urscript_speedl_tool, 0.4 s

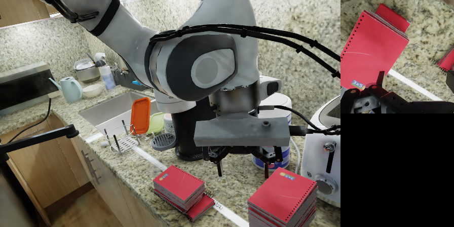R 86 351 373, 2 100 0, -95 2 30, 88. Camera 498, -9 43 90, 98 20 0

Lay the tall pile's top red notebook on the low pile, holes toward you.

speedl(in_tool([0.012, -0.084, 0.010, 0.00, 0.01, 0.46]), a=5)
rq_move(0)
